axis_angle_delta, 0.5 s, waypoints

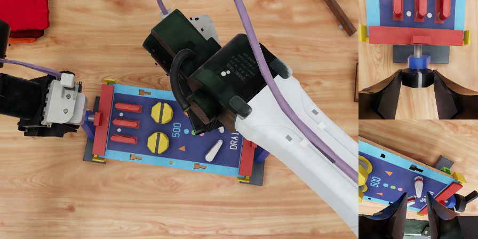R 307 -55 151, 29 -2 -96, 34 -93 12, 28. L 316 183 110, -4 -70 -71, -99 13 -7, 46. Camera 148 -1 755, 24 0 -97, 0 -100 0

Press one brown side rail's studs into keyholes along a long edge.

right position: -0.2 -0.1 2.9; rotation: 0.04 -0.89 -0.45 1.7; gripper: 2.9
left gripper: 0.0
